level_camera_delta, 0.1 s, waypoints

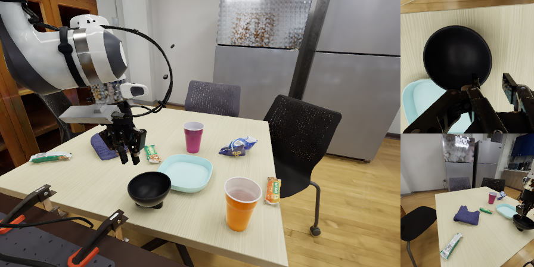R -183 310 463, 16 99 -4, -94 17 30, 35. Camera 440, 2 43 90, 100 -4 0

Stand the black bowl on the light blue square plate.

R499516503501501500499
